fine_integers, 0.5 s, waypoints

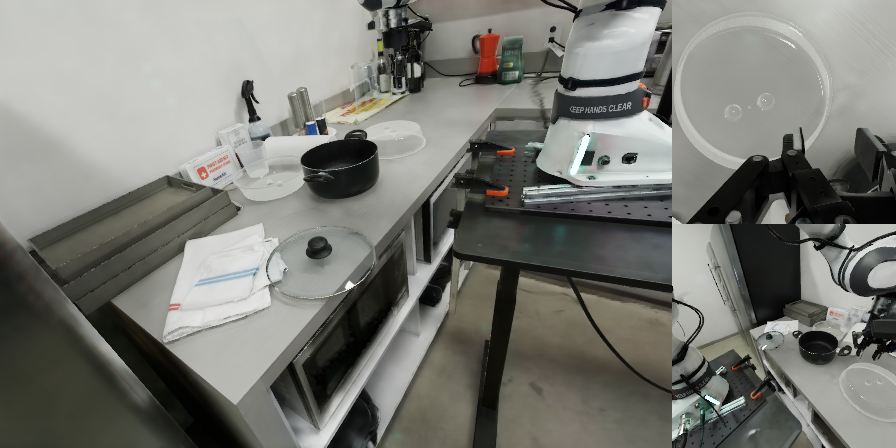R 475 -378 228, -1 3 -100, -46 89 3, 44. Camera 113 729 472, 46 -71 -54, -88 -43 -18
47470,-37798,22849,7455,-30449,-525,4372

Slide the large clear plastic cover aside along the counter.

53819,-43518,11123,12224,-28874,-20,4430
